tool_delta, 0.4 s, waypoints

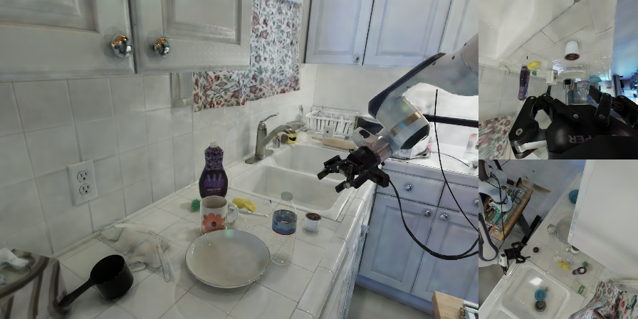R 283 360 796, -83 49 -28, 34 3 -94, 87. Camera 509, 1 34 94, 100 -3 0

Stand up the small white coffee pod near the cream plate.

R501509499496500502501
